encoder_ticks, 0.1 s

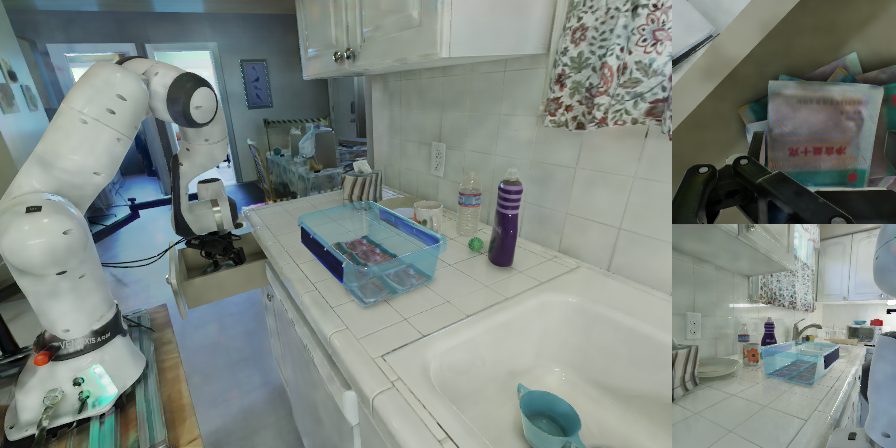R joints 12 40 27 -129 -52 166 45, 341 400 -137, 1 13 -99, -64 76 9, 88. Camera 156 -695 438, 47 79 -38, 84 -53 -7
2188,2502,2359,577,1452,3936,2555,88

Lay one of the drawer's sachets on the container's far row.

2208,2508,2342,587,1445,3941,2571,88
